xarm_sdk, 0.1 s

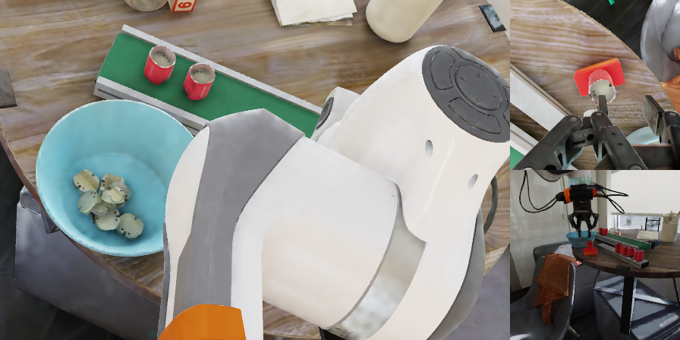R 493 -238 92, 2 2 -100, -37 93 1, 42. Camera 298 0 711, 40 -34 -85, -14 -94 31
arm.set_servo_cartesian([493.3, -238.4, 91.9, 179.4, 1.7, -158.3])
arm.set_gripper_position(399)

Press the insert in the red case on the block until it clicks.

arm.set_servo_cartesian([486.8, -236.9, 92.1, 180.4, -0.2, -155.8])
arm.set_gripper_position(395)
